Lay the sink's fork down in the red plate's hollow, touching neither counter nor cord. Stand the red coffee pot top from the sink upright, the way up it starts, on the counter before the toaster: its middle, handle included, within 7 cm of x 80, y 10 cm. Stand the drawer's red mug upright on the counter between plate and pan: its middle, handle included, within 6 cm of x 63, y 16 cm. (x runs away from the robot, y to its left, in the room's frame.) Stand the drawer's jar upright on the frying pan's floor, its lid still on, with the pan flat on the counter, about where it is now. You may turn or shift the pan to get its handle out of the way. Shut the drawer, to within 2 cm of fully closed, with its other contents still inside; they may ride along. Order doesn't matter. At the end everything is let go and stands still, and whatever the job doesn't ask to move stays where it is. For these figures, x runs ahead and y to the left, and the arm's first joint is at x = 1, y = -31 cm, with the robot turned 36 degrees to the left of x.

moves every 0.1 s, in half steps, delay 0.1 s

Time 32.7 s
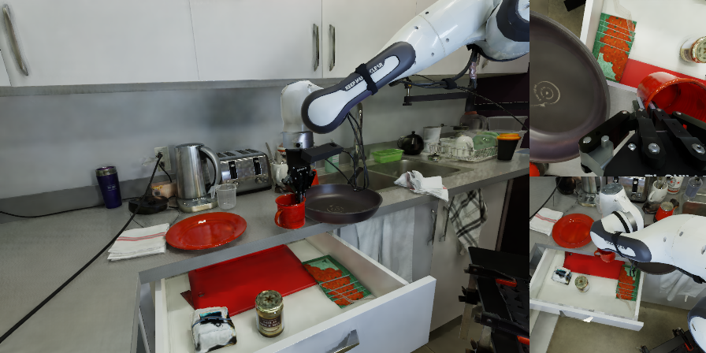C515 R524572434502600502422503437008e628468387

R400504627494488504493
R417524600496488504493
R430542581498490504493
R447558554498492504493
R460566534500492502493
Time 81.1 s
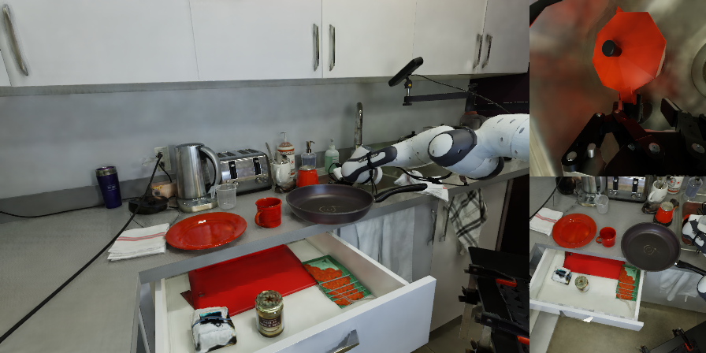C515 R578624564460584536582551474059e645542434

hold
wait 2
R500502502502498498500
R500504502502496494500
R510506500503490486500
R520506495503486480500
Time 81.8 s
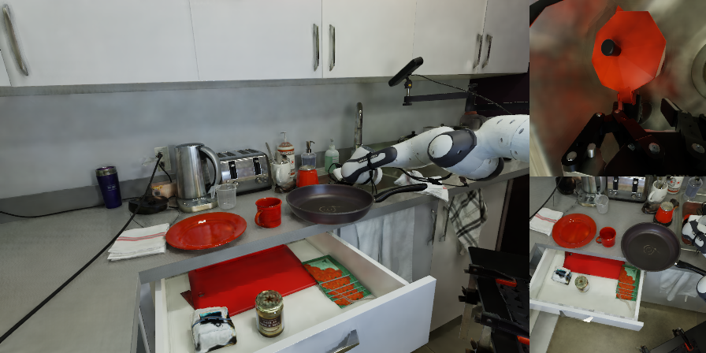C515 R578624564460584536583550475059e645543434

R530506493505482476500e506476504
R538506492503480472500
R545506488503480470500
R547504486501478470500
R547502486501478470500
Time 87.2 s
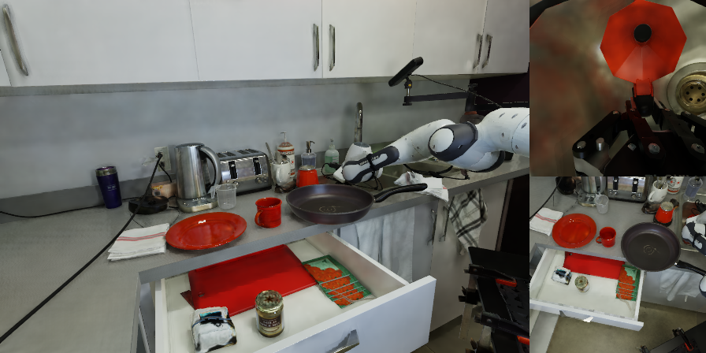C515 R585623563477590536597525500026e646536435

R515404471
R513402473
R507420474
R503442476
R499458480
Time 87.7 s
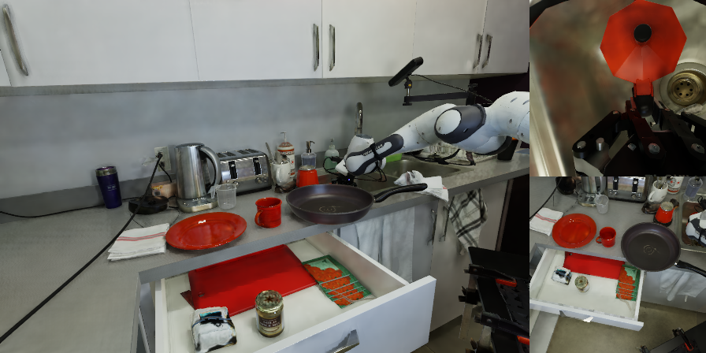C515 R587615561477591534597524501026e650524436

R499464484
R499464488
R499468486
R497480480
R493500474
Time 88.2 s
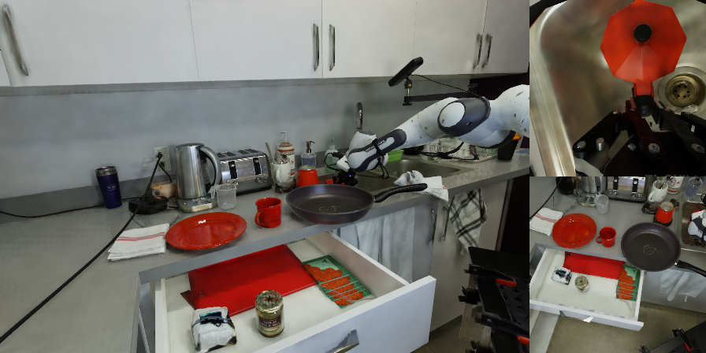C515 R588609562475590537596527499026e652520436

R491516472
R491526478
R497522488
R500512498
R502502506
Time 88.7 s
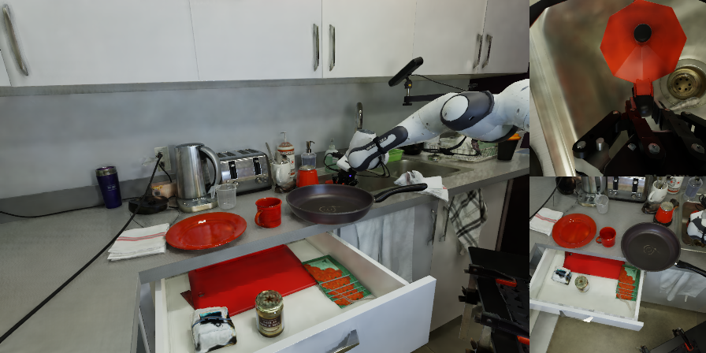C515 R587610557476591534597526500026e652516435

R502498510
R502498510
R500498508
R500498508
R498500506
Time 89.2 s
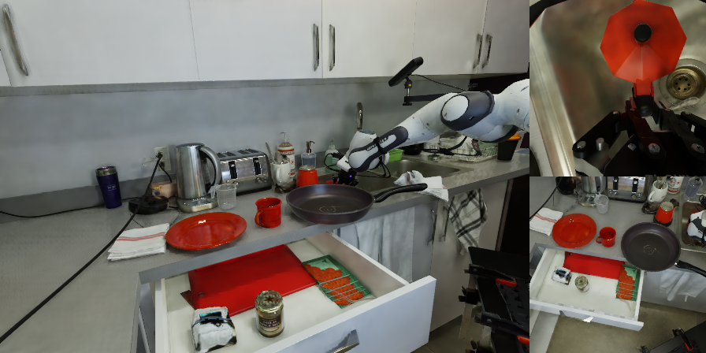C515 R587610558476591535597526500026e653516435

R498502506
R498504504
R498504502
R498506502
R498506502
R496504502
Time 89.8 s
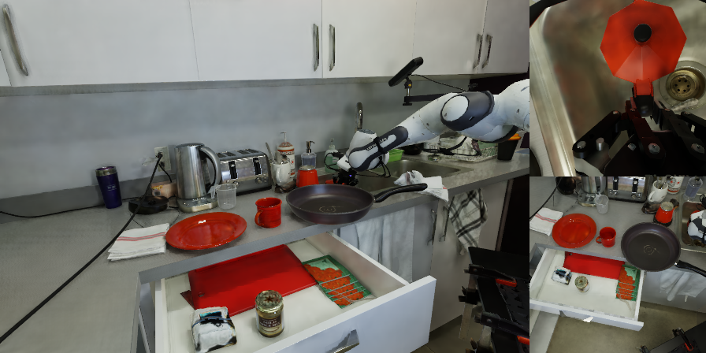C515 R587609558476590535597526500026e653516435

R496502500
hold
hold
hold
hold
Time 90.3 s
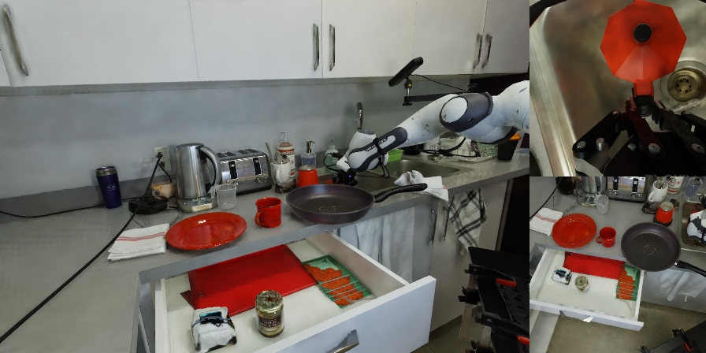C515 R587610558475590535597526500026e652516435

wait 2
R503478488500498498490
R503456478
R504412456498494496490
R505374432496492494490
R510346410494492494490
R517334393492490492490
R522334381492490492490
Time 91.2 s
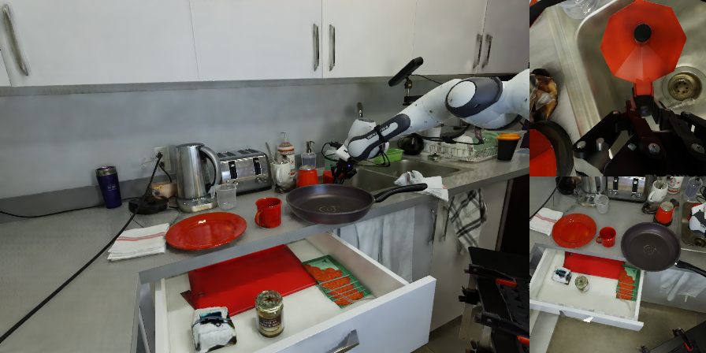C515 R584593556475590537597525504026e654504432

R522340375490490490490
R516348369490490492490
R508352368490492492490
R496358368490490492490
R486364369492488492490e523394403
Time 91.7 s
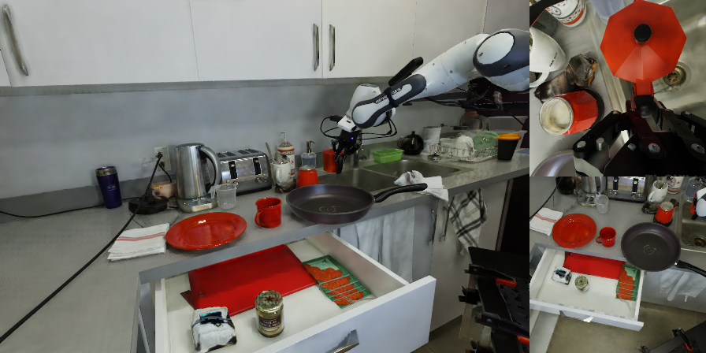C515 R582561541477591534597521509026e658481420

R458386366492488492490e510416414
R436408365492488492490
R410444368492488492490
R392470373494490492490
R380494380494490492490
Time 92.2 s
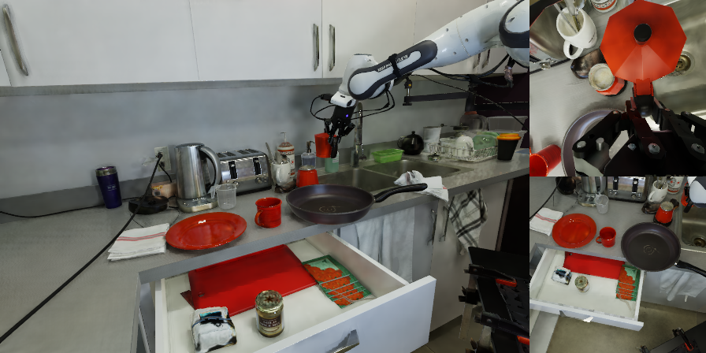C515 R568540521477593529597518517026e657469409

R373508390496492492490
R371516400496492492490
R366516410496492494490
R362526419496492496490
R359534429496492496490
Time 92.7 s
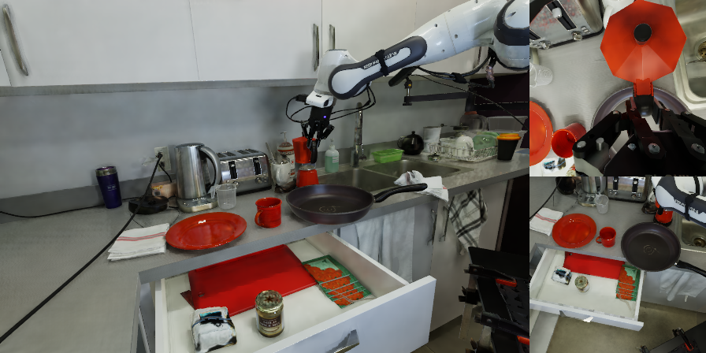C515 R542540499480594526596514523026e647470406

R359554439496492496490
R358570447496492496490
R368588462496492496490
R377600474496492496490
R400596487496494496490
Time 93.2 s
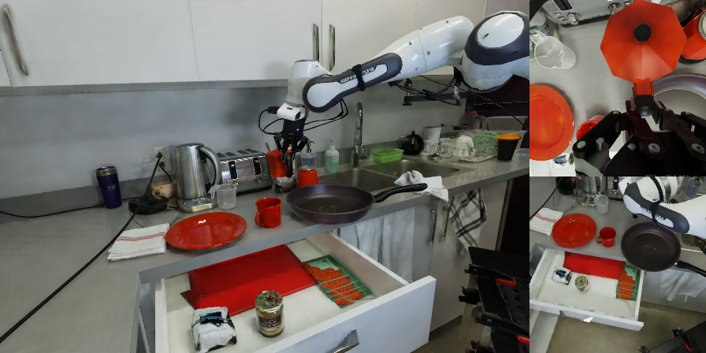C515 R519549486481595523595512529026e633479409

R418588496
R440576501498498498490
R458566504
R476556505
R486552505
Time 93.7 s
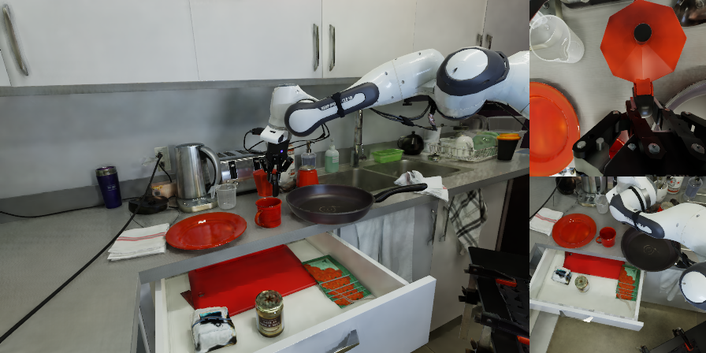C515 R504568483482596521594511532026e620495411

R492540506
R492530506
R488522503
R488520503
R488512501
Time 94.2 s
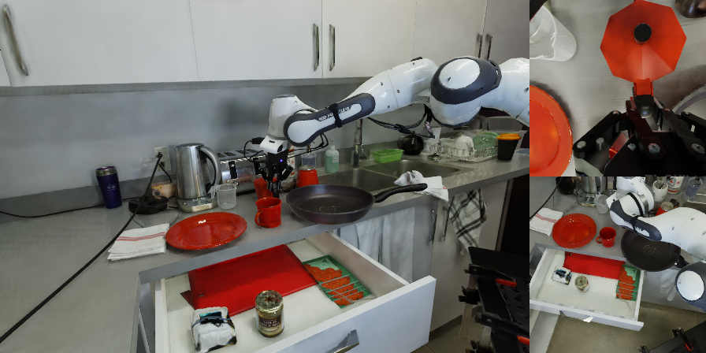C515 R504576483484597520594510531026e619499412

R488508501
R490504500
R490504500
R490504500
R490504500
R492504500
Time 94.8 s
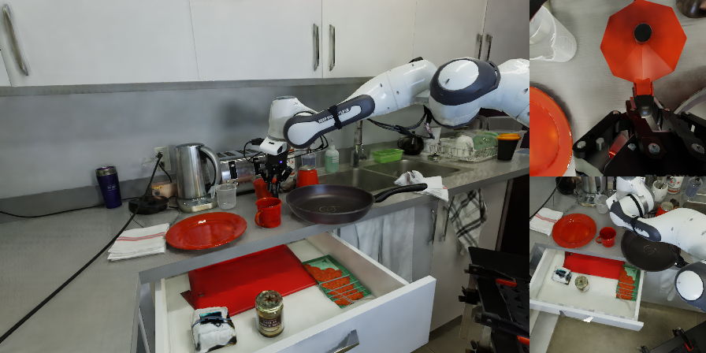C515 R503576484483596520594510531026e618500412

R496502500
R498502500
hold
hold
hold
R502500498500498500530
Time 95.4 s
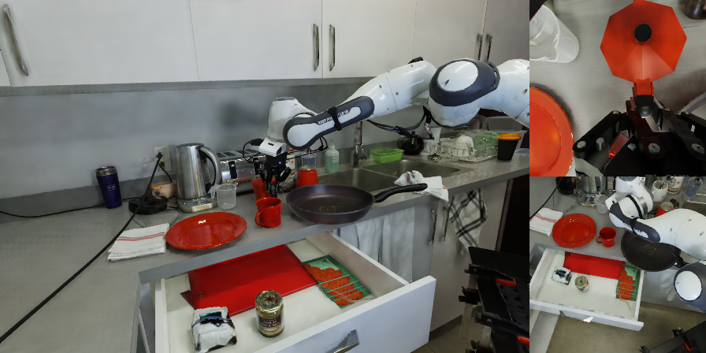C515 R502577484482596521594511532026e618500412

R502500498500498500530
R502500498500498500530
R504502498500498500522
R506502498500498498513
R506504496
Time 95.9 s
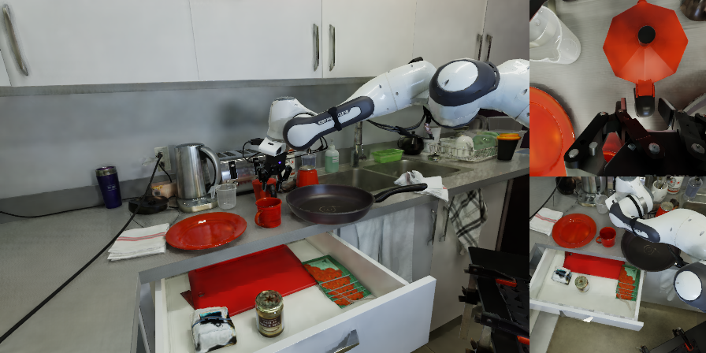C515 R502576484481596522594511532054e618500412

R506504496
R506504496
R506502498
R506500500
R504498500
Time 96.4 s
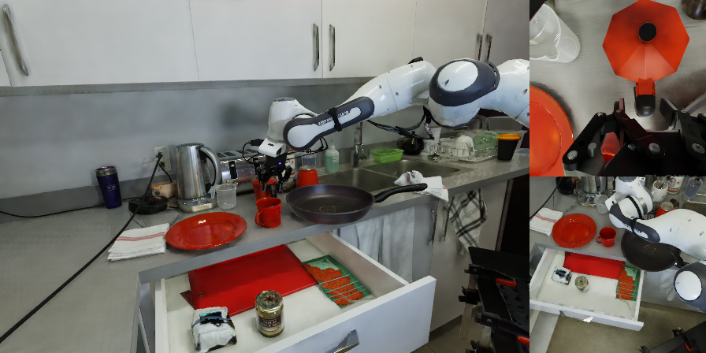C515 R502577484482596521594511532056e618500412

R504498500
R504496500
R504496500
R502496498
R506472492
R511448486
R514418453494514502500
R518396417488528503500
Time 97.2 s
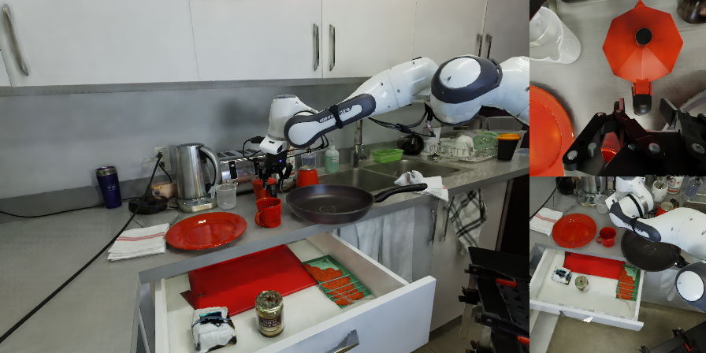C515 R503573484481596523594511533056e619497411

R510428364480556505506
R502466328474578507506
R495508308470592507509
R491532303470600505500
R491546311472606505509
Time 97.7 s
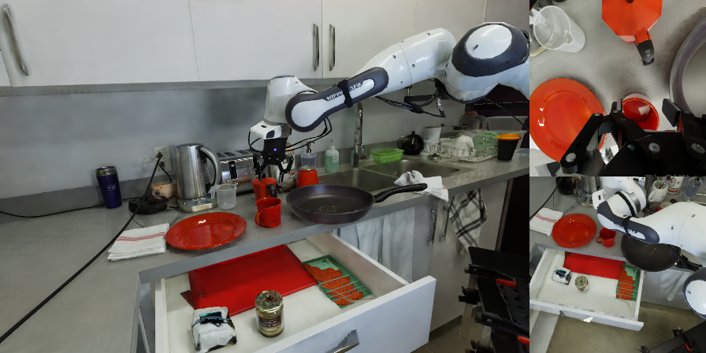C515 R501563459483597518598518495064e622484404

R490550321474608503505
R492560331476610503509
R492570337478610503500
R493586348480610503509
R491600355482610503505
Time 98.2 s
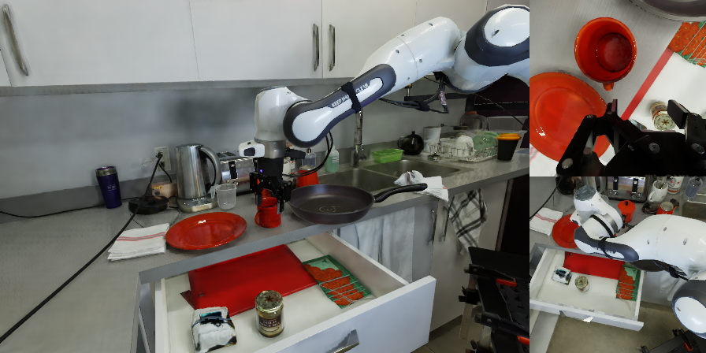C515 R500574428491599510578513439075e618480395

R490610363484608501508
R488616365484608501500
R482618369486604499508
R480618371486600499505
R477608393488582499505
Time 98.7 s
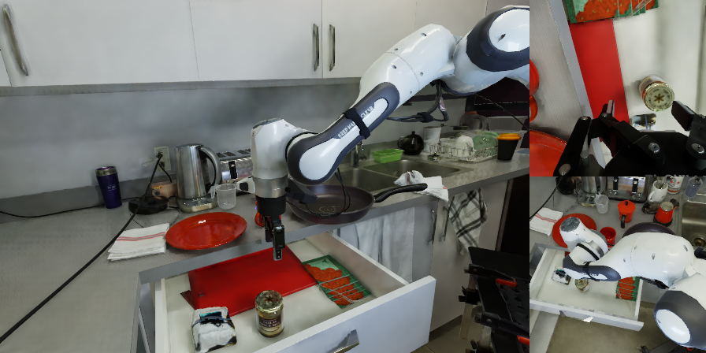C515 R501596400498600504518504402086e611482387

R474600413492566500500
R475580445494544500500
R473566469496528502500
R473540483496516502500
R471522489498510504500
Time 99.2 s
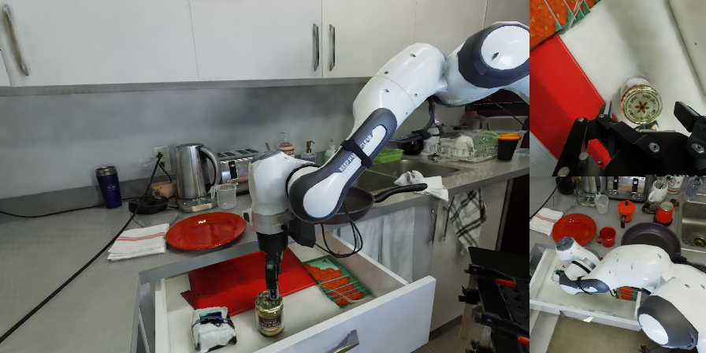C515 R502612388501600501486501401089e605488384

R469510486498508504500
R469506484498506504500
R471506483498506502500
R471506483498506502500
R473506485
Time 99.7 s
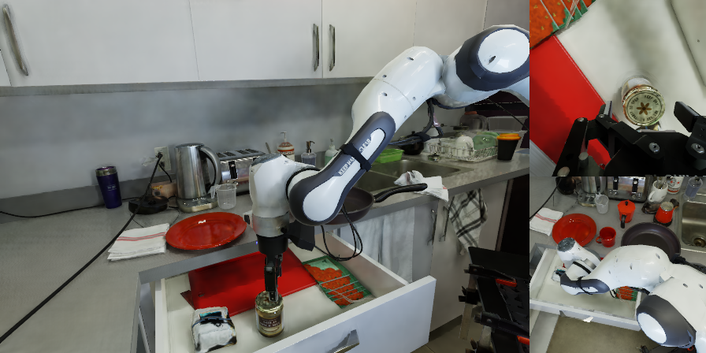C515 R502614389501600501484501401089e605489384

R480508491
R490506498
R498504502
R502500504
R504496502
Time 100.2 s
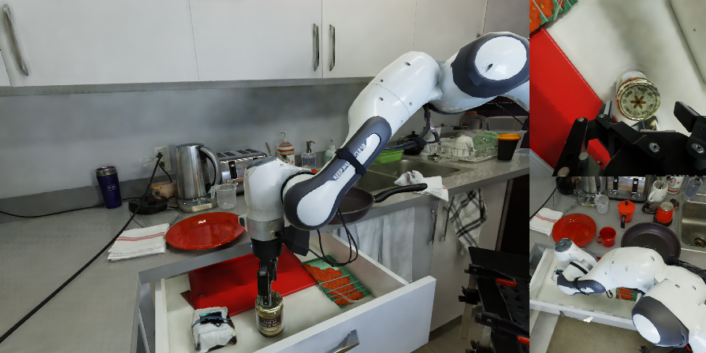C515 R498615387499600500482500402089e603492383

R506496500
R508496500
R508496498
R506496498
R504496498
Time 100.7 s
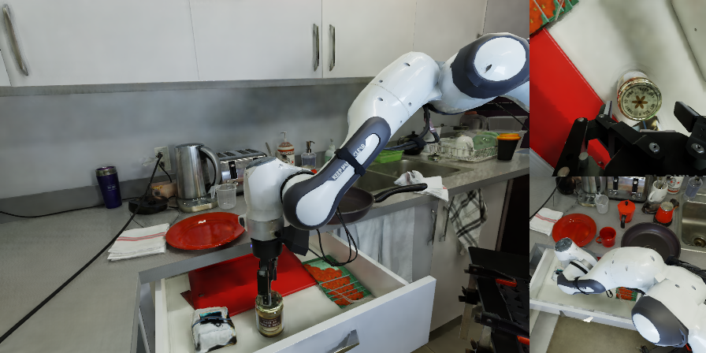C515 R498615387500600500482500402089e602492383

R504496498
R504496498
R498508500
R494522502
R492538502
R492554502
R490564502
R486570503
R482564505
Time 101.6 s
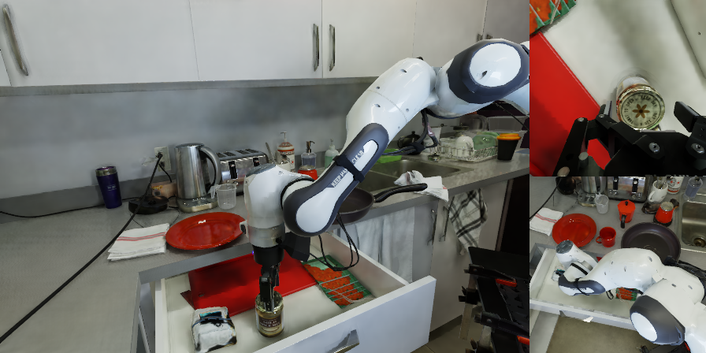C515 R499620386502600499482500402089e601495383

R480558507502498506500
R480542507502498508500
R480528509504498508500
R480518509504498506500
R480514509504498506500
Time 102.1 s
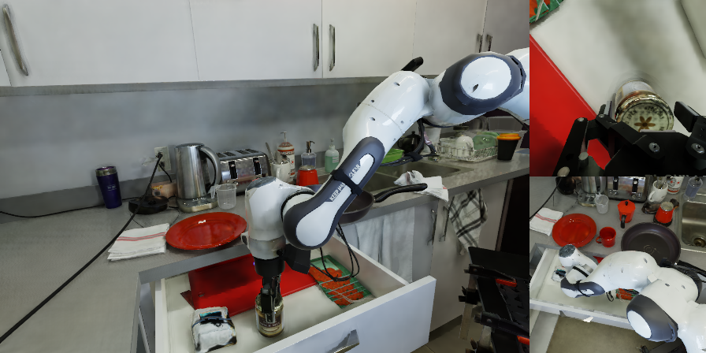C515 R500627386503600498481499402089e599499384

R482514507504498506500
R484514507504498506500
R486514507504498504500
R490512506
R494506504
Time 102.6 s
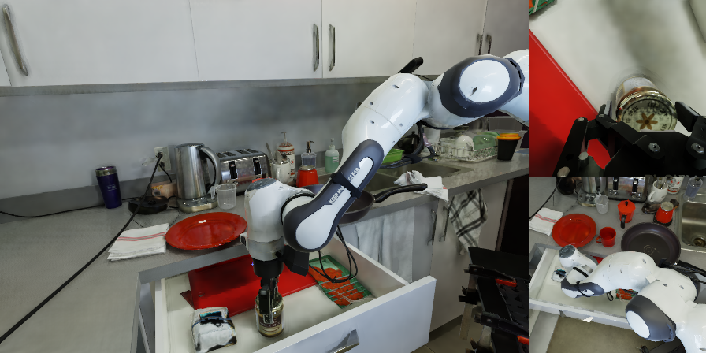C515 R498628387501600499482499402089e599500384

R496502502
hold
hold
hold
hold
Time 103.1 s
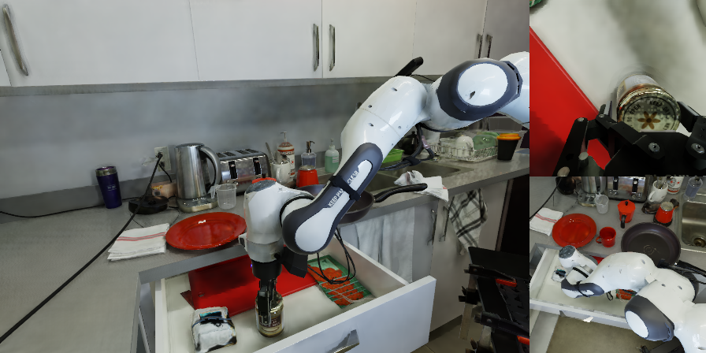C515 R497629387500600500482500402089e598501384

R504498498
R504498498
R504498498
R504498500
R504498500
R504498500500500500460
R504498500500500500460
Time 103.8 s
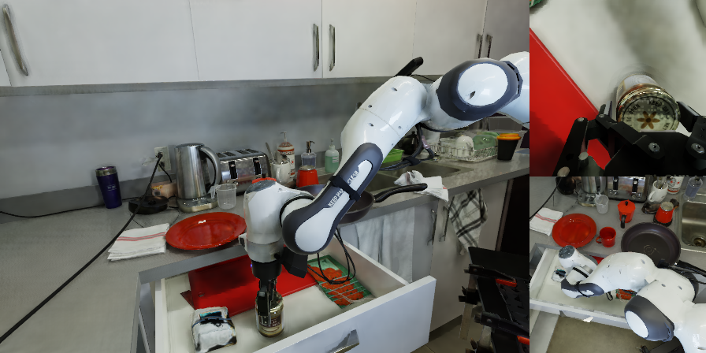C515 R497629387500600500482500402089e598501383

R504498500500500500460
R504498500500500500460
R504498500500500500460
R504498500500500500460
R504498500500500500460
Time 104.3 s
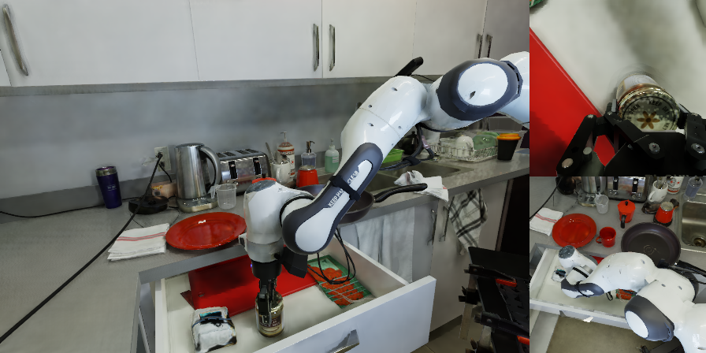C515 R497629387500600500482500402074e598501383

R504498500
R504498500
R504498500
hold
R502472500
R502446500
R506396508
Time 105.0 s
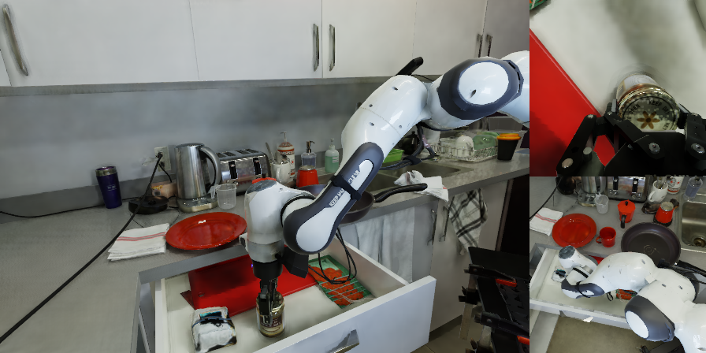C515 R497628387500600500482500402074e599500383

R509350516
R534328542
R555322559496498496490
R580342582494496496490
R594362597492492496490
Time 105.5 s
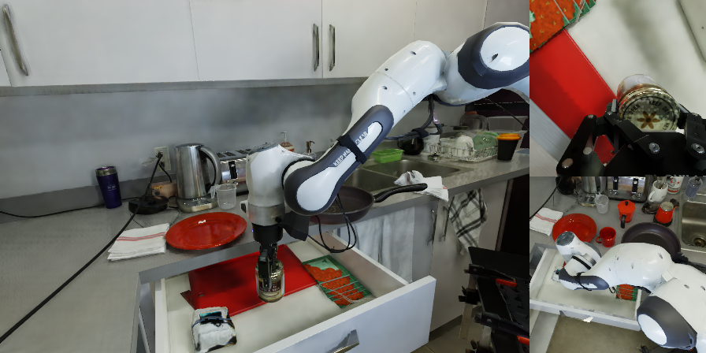C515 R499605395498600503480503402074e607487384

R599374601492492498490
R598376597492490498490
R594370589492490498490
R588362580492490498490
R584364580492490500490
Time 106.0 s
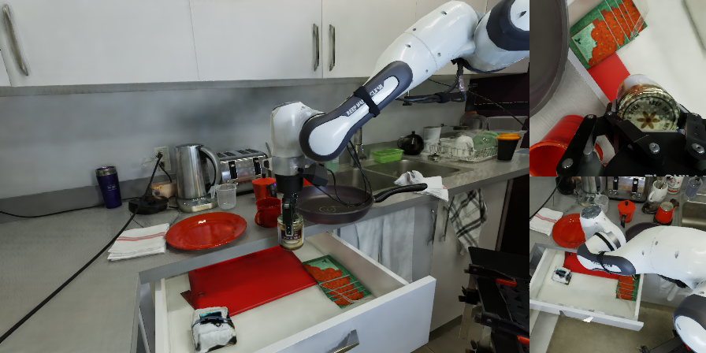C515 R515585417499600504481503402074e621472387

R584370586492490500490
R589400598492488502490
R593428611492488502490
R594464621492488502490
R592490627490490502490
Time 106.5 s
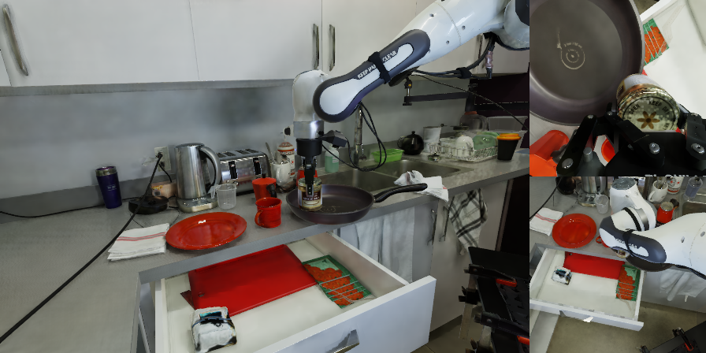C515 R534565441500600504483504402074e636463387

R584504624490490502490
R574510620492490504490
R553514601492488504490
R534520584492490506490
R507534558494490508490
